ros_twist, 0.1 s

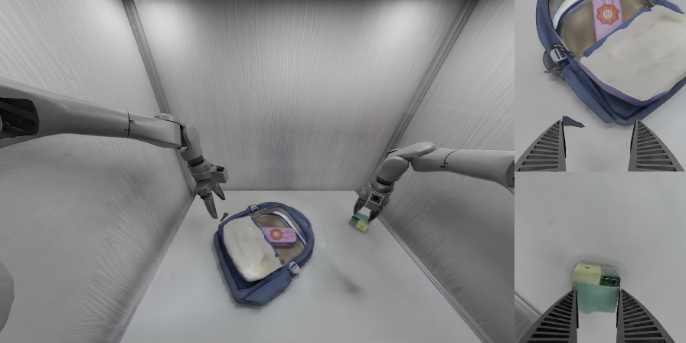R 532 -515 81, 10 -9 -99, 68 73 0, 57. L 505 198 179, 1 -19 -98, -99 12 -3, 98. Base. Camera 46 26 675, 83 0 -55, -1 -100 0

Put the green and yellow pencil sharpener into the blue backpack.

right_twist: {linear: {x: 0.000, y: 0.000, z: 0.000}, angular: {x: 0.00, y: 0.00, z: 0.00}}
right_gripper: {position: 0.062}
left_twist: {linear: {x: 0.000, y: 0.000, z: 0.000}, angular: {x: 0.00, y: 0.00, z: 0.00}}
left_gripper: {position: 0.098}
cmd_vel: {linear: {x: 0.000, y: 0.000}, angular: {z: 0.00}}
